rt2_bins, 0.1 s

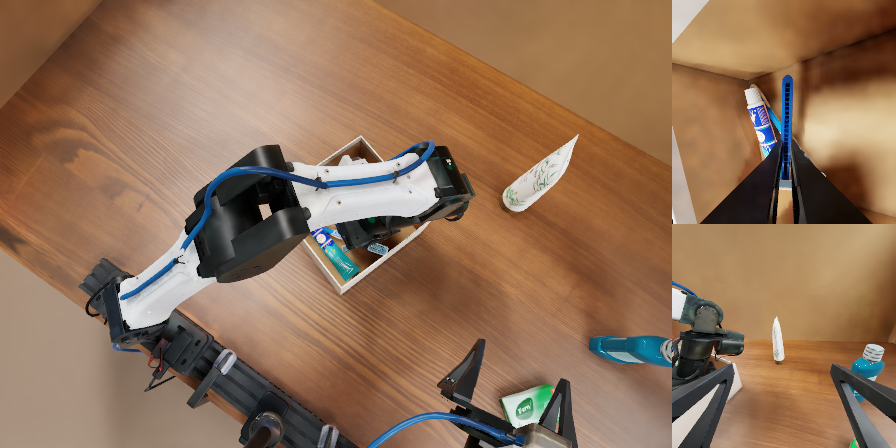R 241 -219 221, 99 14 2, 14 -99 -4, 100. L 308 73 43, -22 43 -87, 81 -42 -41, 10. Camera 146 -22 758, 22 15 -96, 56 -83 0

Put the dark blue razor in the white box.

0 128 128 128 128 128 128 1 128 128 128 128 128 128 255
